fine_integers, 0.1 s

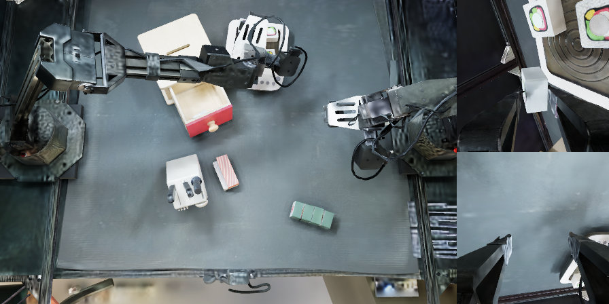R 22 -229 113, 21 17 -96, -7 98 16, 54. L 241 -27 103, 78 -7 -62, -59 24 -77, 22. Camera -282 14 964, 26 1 -97, -1 -100 -1
2155,-22884,11256,-774,29092,2480,5422,24100,-2722,10261,-14177,18831,-7664,2201

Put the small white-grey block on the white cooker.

-910,-22615,10636,-3018,28783,2354,5532,25767,-2787,7745,-13056,18452,-8042,1726
